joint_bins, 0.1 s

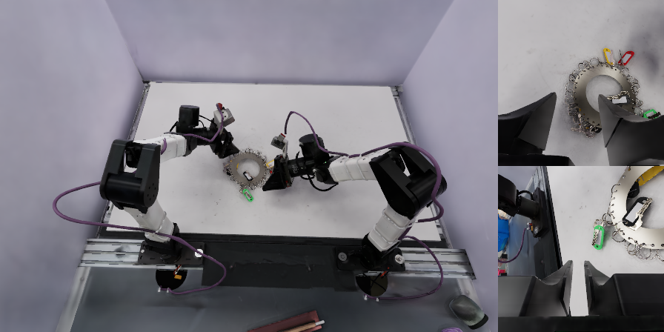R joints 34 100 41 20 -54 16, 210 13 88, -7 93 -36, 68 -21 -70, 19. L joints -9 95 49 6 50 27, 363 129 108, 37 -83 -43, -89 -45 9, 61. Camera -186 41 880, 51 3 -86, 3 -100 -2

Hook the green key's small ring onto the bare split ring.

128 128 128 128 128 128 48 128 128 128 128 128 128 166
